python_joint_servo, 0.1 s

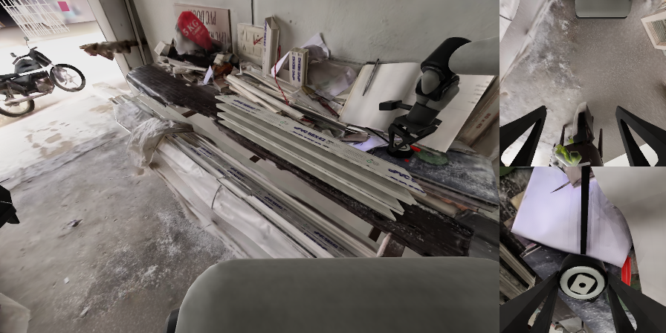R joints -89 39 -96 -51 59 58 -48, 507 -396 98, 0 -1 -100, 39 -92 1, 56. L joints -124 119 -109 -102 -5 -23 -89, 183 480 172, 0 0 -100, -100 1 0, 87. Torso joints 640. Base. Camera 63 61 468, 70 0 -72, -1 -100 -1
right.servo_j([-1.549, 0.689, -1.667, -0.891, 1.031, 1.009, -0.841])
right.gripper.move(0.056)
left.servo_j([-2.163, 2.077, -1.911, -1.783, -0.081, -0.398, -1.553])
left.gripper.move(0.087)
torso.move(0.640)
base.move(0.000, 0.000, 0.000)

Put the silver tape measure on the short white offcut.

right.servo_j([-1.548, 0.681, -1.667, -0.882, 1.017, 1.015, -0.859])
right.gripper.move(0.015)
left.gripper.move(0.088)
